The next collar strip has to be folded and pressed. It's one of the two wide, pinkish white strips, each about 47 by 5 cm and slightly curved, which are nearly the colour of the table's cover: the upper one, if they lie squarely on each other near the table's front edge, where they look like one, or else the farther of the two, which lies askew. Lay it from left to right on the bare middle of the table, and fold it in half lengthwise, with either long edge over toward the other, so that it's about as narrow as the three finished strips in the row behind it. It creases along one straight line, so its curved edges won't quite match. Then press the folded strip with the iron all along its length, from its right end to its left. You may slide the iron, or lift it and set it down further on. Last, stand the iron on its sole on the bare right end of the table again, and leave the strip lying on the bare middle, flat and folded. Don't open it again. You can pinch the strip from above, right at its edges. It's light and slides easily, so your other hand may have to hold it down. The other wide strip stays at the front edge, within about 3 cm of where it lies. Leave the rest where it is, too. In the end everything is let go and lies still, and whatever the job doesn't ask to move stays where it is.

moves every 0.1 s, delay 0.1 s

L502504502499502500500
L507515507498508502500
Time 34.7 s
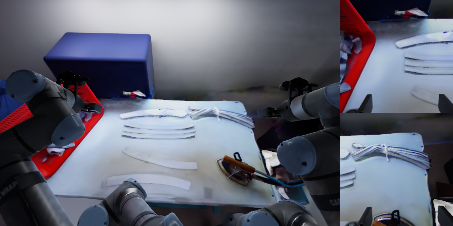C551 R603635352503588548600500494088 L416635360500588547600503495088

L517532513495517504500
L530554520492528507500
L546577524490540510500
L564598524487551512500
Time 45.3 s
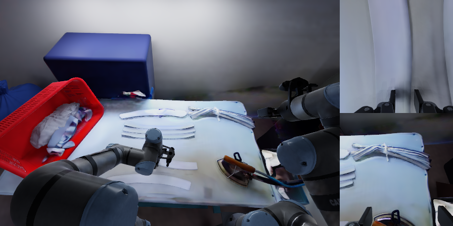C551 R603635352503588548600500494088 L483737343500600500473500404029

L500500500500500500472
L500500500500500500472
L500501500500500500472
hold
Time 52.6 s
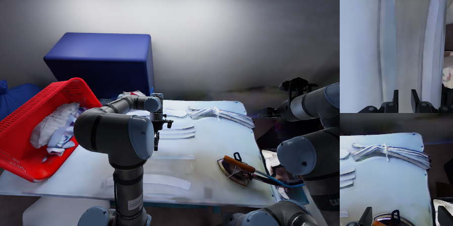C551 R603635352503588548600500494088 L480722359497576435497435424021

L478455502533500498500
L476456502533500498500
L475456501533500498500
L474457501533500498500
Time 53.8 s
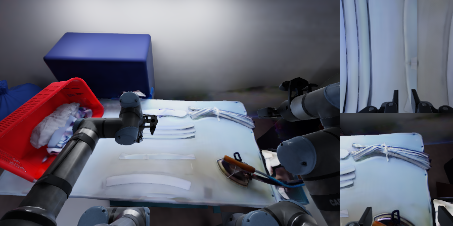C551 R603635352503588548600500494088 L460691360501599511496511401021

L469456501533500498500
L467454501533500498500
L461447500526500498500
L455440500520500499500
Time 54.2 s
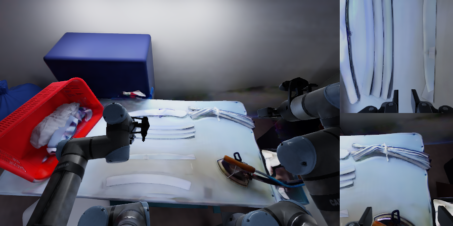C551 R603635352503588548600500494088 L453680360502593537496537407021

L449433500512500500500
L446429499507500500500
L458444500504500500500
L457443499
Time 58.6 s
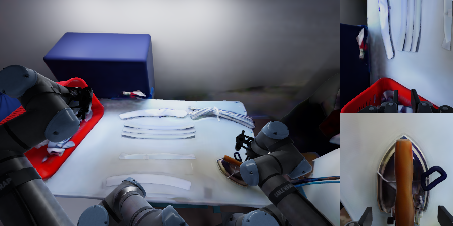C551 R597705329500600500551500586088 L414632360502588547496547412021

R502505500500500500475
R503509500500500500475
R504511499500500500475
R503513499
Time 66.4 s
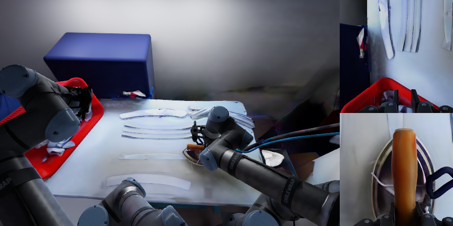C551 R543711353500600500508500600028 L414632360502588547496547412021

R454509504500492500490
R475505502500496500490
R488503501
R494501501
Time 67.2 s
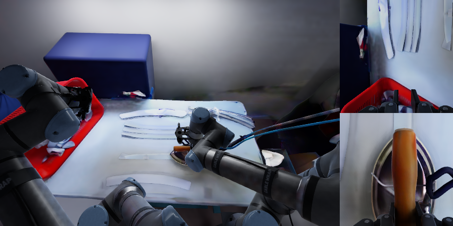C551 R531713353500600500501500600028 L414632360502588547496547412021

hold
R501501500
R501503500
R501504500
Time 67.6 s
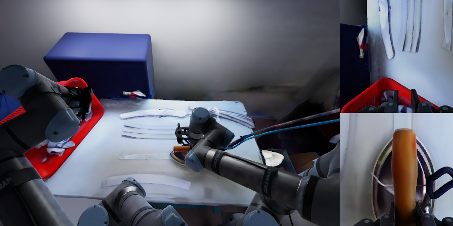C551 R531713353500600500501500600028 L414632360502588547496547412021

R501506500
R501506500
R501506500
R501506500
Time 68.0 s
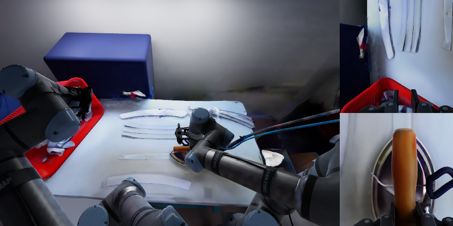C551 R531715353500600500501500600028 L414632360502588547496547412021

R501505500
R501505499
R501504499
R501504499
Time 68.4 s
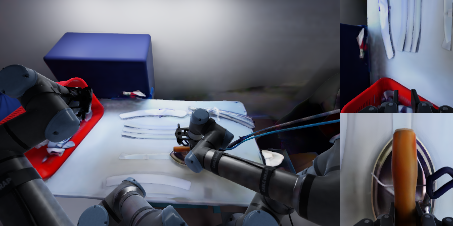C551 R531716353500600500502500600028 L414632360502588547496547412021

R500504500
R500505500
R500505500
R501505500
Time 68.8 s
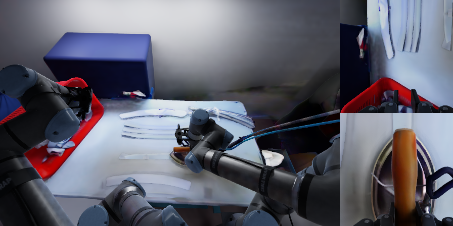C551 R531717353500600500502500600028 L414632360502588547496547412021

R501505499
R501504499
R501503499
R501502499
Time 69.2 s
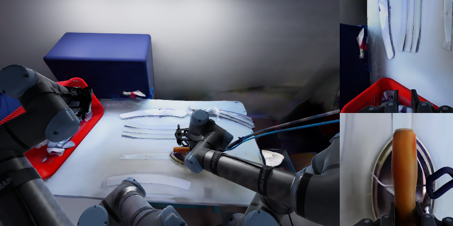C551 R531717353500600500502500600028 L414632360502588547496547412021

R501502499
R501502499
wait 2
R501496499
R500492499
R493484500
R485477501
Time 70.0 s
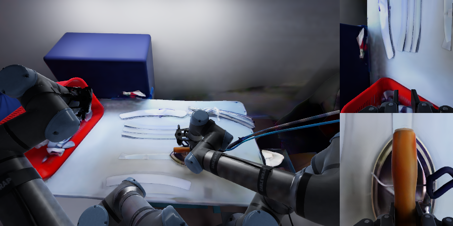C551 R532717353500600499501501600028 L414632360502588547496547412021

R472470503
R463466504
R462473503
R465480503
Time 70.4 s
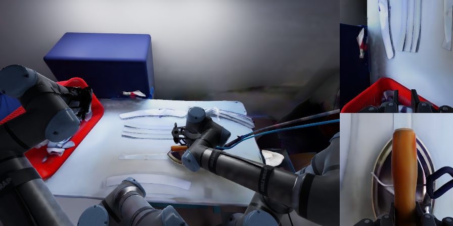C551 R525711353500600499501501600028 L414632360502588547496547412021

R468488502
R471494502
R472497502
R477498502
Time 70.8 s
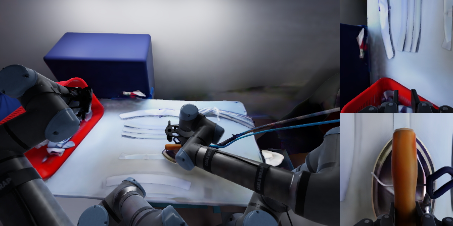C551 R518709353500600499501501600028 L414632360502588547496547412021

R478500502
R478502502
R478503502
R478504503
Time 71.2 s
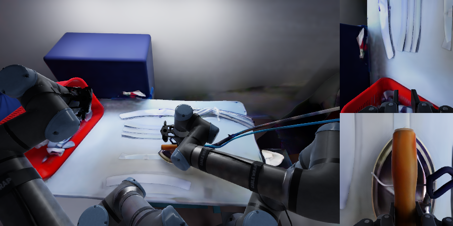C551 R513710353501600499501501600028 L414632360502588547496547412021

R479504503
R481504502
R483504502
R484504502
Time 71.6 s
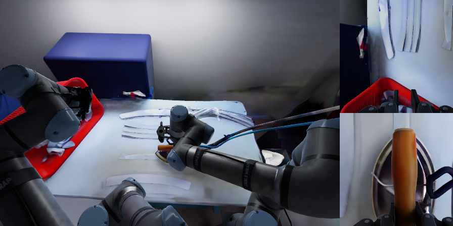C551 R509711354501600499501501600028 L414632360502588547496547412021

R486505502
R487504502
R488504502
R489503502
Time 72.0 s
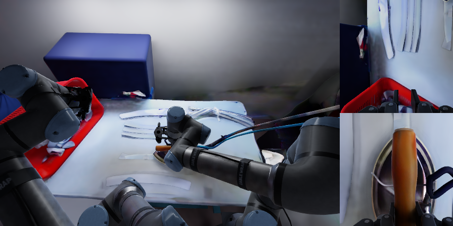C551 R506713354501600499501501600028 L414632360502588547496547412021

R490503502
R491502502
R492502501
R493502501
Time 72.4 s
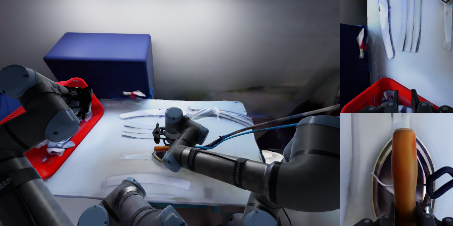C551 R504714354501600499501501600028 L414632360502588547496547412021

R494502501
R495502501
R495502501
R496501501
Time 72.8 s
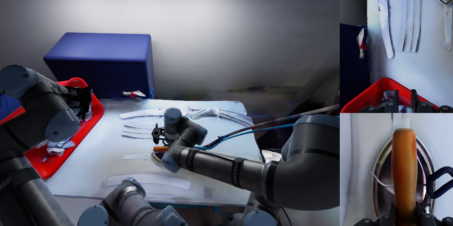C551 R503715354500600499501501600028 L414632360502588547496547412021

R496501501
R496501501
R497501501
R497502501
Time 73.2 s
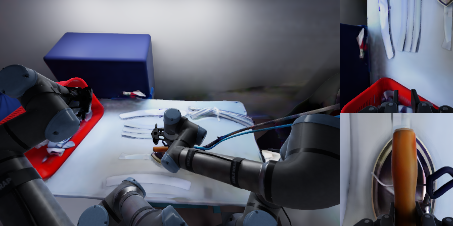C551 R503716354500600499501501600028 L414632360502588547496547412021

R498502501
R498502501
R498502501
R498502501
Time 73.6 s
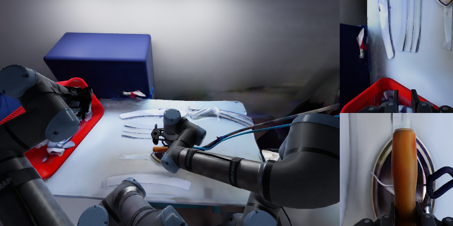C551 R502717354500600499501501600028 L414632360502588547496547412021

R499502500
R499502500
hold
hold
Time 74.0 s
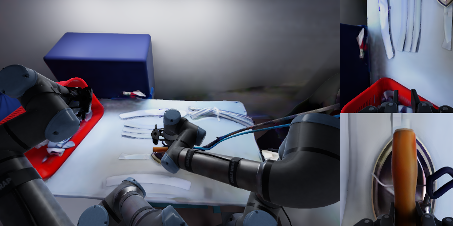C551 R502717354500600500501500600028 L414632360502588547496547412021

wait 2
R499496500
R499491500
R492484501
R484477501
R472470502
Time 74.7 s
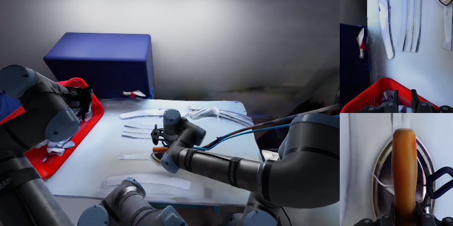C551 R502716354501600499501501600028 L414632360502588547496547412021

R463465503
R462472503
R465480503
R468489502
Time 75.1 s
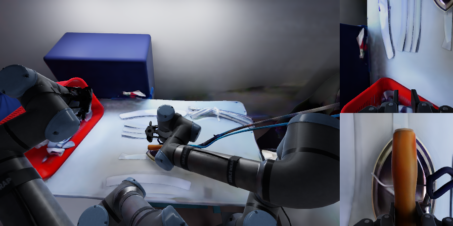C551 R494710354500600499501501600028 L414632360502588547496547412021

R471494502
R472496502
R477497502
R478500502
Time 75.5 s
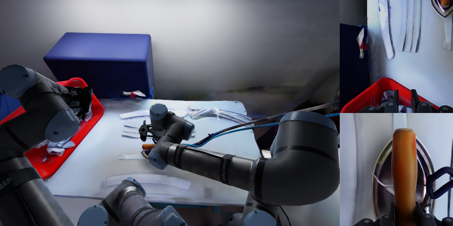C551 R487709354500600499501501600028 L414632360502588547496547412021

R478502502
R478504502
R478504502
R479504502
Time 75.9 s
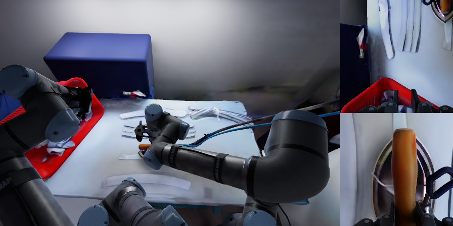C551 R483710355501600499501501600028 L414632360502588547496547412021

R481503502
R483504502
R484504502
R486504502
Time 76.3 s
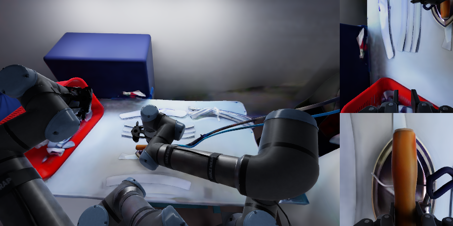C551 R479712355501600499501501600028 L414632360502588547496547412021

R487504502
R488504502
R489503501
R490503501
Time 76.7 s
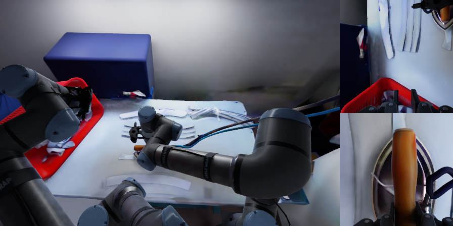C551 R476713355501600499501501600028 L414632360502588547496547412021

R491501501
R492501501
R493501501
R494501501
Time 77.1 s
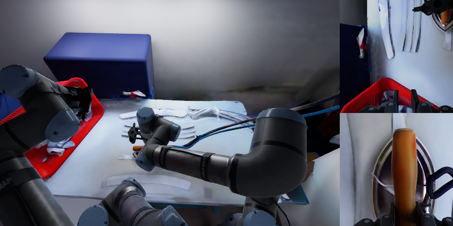C551 R475715355501600499501501600028 L414632360502588547496547412021

R494502501
R495501501
R495501501
R495501502
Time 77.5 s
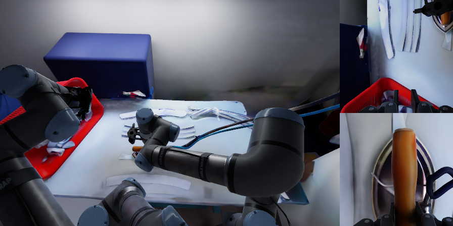C551 R474716355501600499501501600028 L414632360502588547496547412021

R496500502
R496500501
R497500501
R497500501
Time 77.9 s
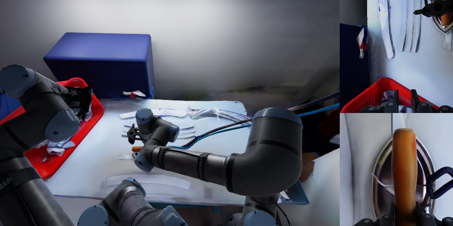C551 R473717355501600499501501600028 L414632360502588547496547412021

R497501501
R498502501
R498502501
R498502500
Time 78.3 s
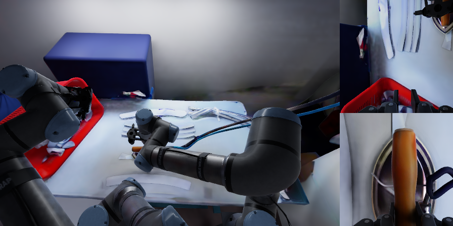C551 R473717355500600500501500600028 L414632360502588547496547412021

R499502500
hold
hold
hold
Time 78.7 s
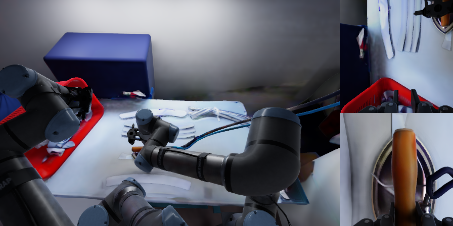C551 R473717355500600500501500600028 L414632360502588547496547412021

hold
R499496500
R499491500
R491484501
R484476501
R472469502
R463465503
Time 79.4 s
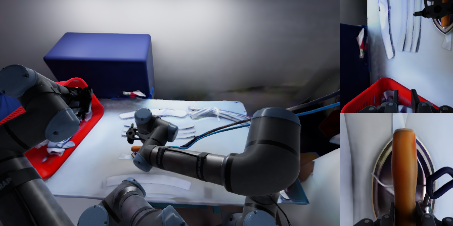C551 R471714355501600499501501600028 L414632360502588547496547412021

R462473503
R465481502
R468489502
R471494502
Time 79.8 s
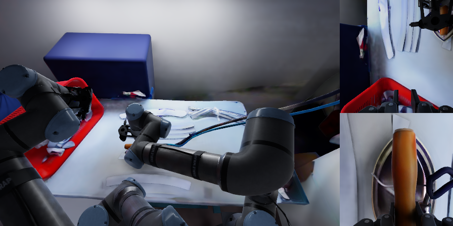C551 R462709355500600499501501600028 L414632360502588547496547412021

R472496502
R477497502
R478499501
R478501501
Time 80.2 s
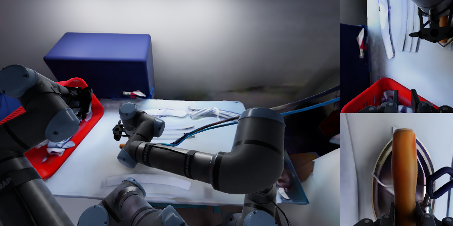C551 R457709356500600499501501600028 L414632360502588547496547412021

R478503501
R478504502
R479504502
R481503502
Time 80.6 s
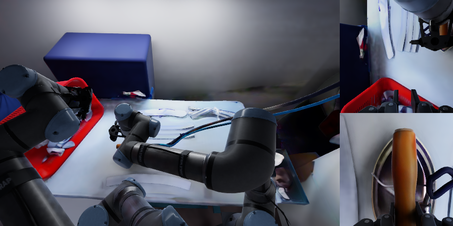C551 R452710356500600499501501600028 L414632360502588547496547412021

R483504501
R485504501
R487504501
R488504501
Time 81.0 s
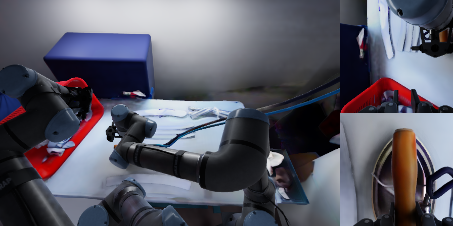C551 R448712356501600499501501600028 L414632360502588547496547412021

R488503501
R489503501
R490502501
R491501501
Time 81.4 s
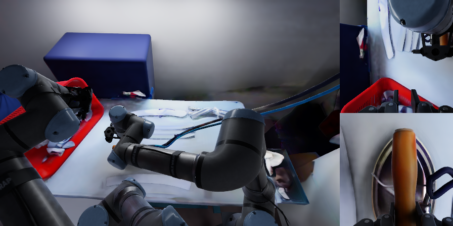C551 R446714356501600499501501600028 L414632360502588547496547412021

R492501501
R493501501
R494501501
R495501501
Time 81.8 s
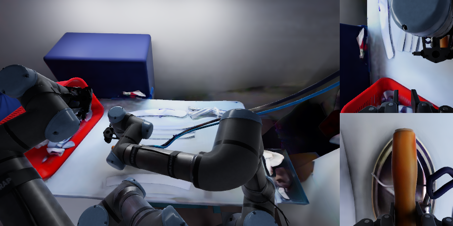C551 R445715356501600499501501600028 L414632360502588547496547412021

R495501501
R495500501
R495500501
R495500501
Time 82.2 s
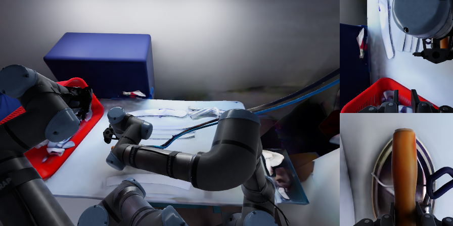C551 R444716356501600499501501600028 L414632360502588547496547412021

R496500501
R496500501
R497500501
R497500501
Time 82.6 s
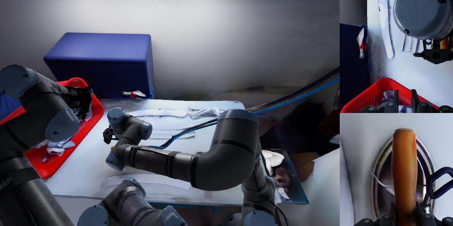C551 R444717356501600499501501600028 L414632360502588547496547412021

R498500500
R498501500
R498501500
hold
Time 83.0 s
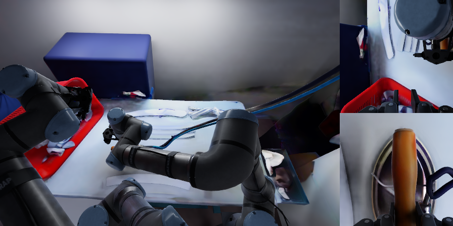C551 R444717356500600500501500600028 L414632360502588547496547412021

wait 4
R499494500
R499488500
R499474500
R499460500
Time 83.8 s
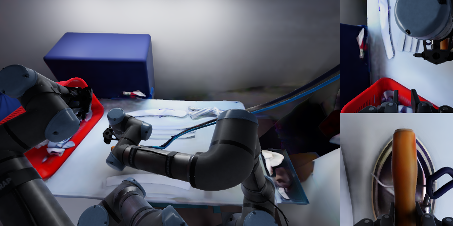C551 R444717356501600499501501600028 L414632360502588547496547412021

R498462500
R498469501
R499479500
R499486500
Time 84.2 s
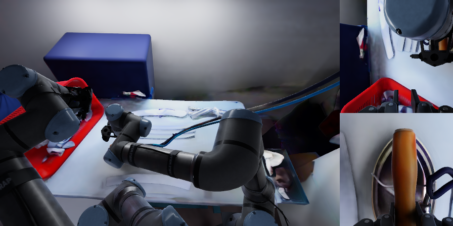C551 R444710356501600499501501600028 L414632360502588547496547412021

R498490500
R498492501
R498494501
R499496501
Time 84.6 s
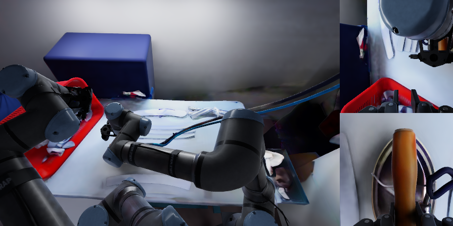C551 R443708356500600499501501600028 L414632360502588547496547412021

R499498500
hold
hold
hold
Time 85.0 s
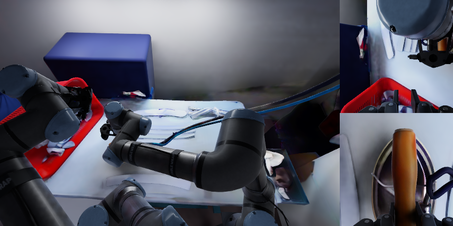C551 R443707356500600500501500600028 L414632360502588547496547412021

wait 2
R508499504
R531494513500502500490
R566487526500505500490
R609479537500509500490
R597482532500508500490
R631479532500510500490
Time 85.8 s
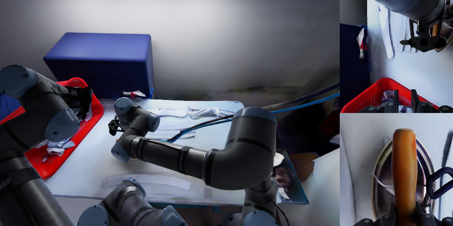C551 R460704363500600500507500600028 L414632360502588547496547412021

R601485522500508500490
R637484518500510500490
R607488511500508500490
R645489503500511500490
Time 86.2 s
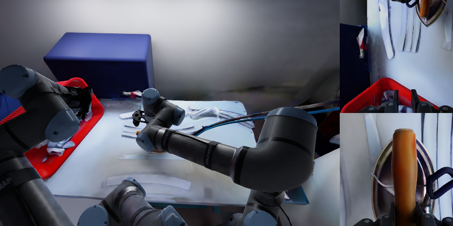C551 R488700370500600500515500599028 L414632360502588547496547412021

R613493499500509500490
R649496486500512500490
R615499485500509500490
R646504468500512500490
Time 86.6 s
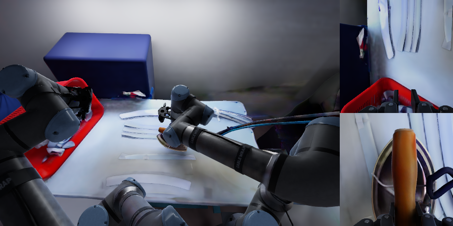C551 R519698370500600500523500597028 L414632360502588547496547412021

R611505472500509500490
R636513452500512500490
R602511460500510500490
R620520441500512500490
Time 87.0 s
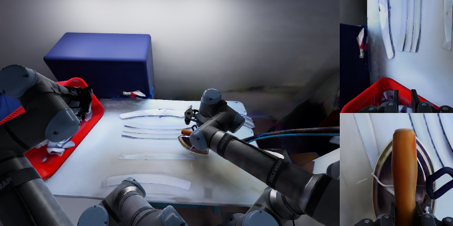C551 R550699362500600500532500595028 L414632360502588547496547412021

R589516452500509500490
R601524435500511499490
R602531424500512500490
R581527436500510499490
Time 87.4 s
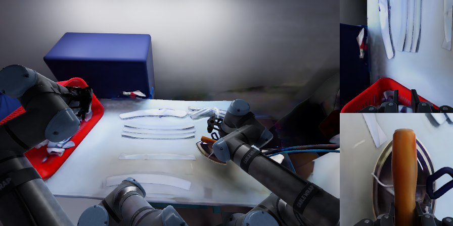C551 R574704350500600500541500591028 L414632360502588547496547412021

R576530432500510500490
R562529438500508500490
R549525448500507500490
R533519463500504500490
